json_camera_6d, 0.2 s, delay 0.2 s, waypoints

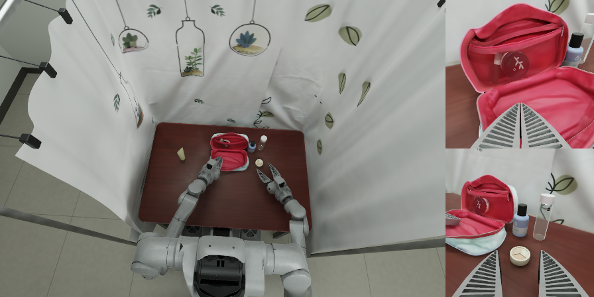R 237 115 1401, -37 -61 70, 90 -41 12, 64. L -15 63 1461, 38 -46 80, 89 43 -18, 0. Camera 1365, 2 -43 -90
{"right": {"position": [0.237, 0.115, 1.401], "rotation": [-0.217, -0.681, -0.700, 0.903, -0.412, 0.121], "gripper": 0.064}, "left": {"position": [-0.015, 0.063, 1.461], "rotation": [0.261, -0.779, -0.571, 0.887, 0.427, -0.177], "gripper": 0.000}}

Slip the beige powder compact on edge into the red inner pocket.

{"right": {"position": [0.240, 0.115, 1.404], "rotation": [-0.114, -0.693, -0.712, 0.921, -0.343, 0.186], "gripper": 0.065}, "left": {"position": [-0.015, 0.065, 1.463], "rotation": [0.264, -0.783, -0.563, 0.886, 0.428, -0.180], "gripper": 0.000}}
